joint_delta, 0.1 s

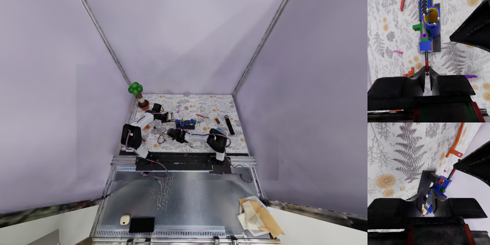R joints 68 107 68 -17 28 -54, 258 53 81, 64 29 -72, 66 28 70, 24. L joints -15 95 65 -33 41 72, 342 128 106, 16 -73 -67, -97 2 -25, 9. Camera -175 -4 972, 50 0 -87, 1 -100 0

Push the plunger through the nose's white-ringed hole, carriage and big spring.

R500500500500500500499 L497503499511511490491
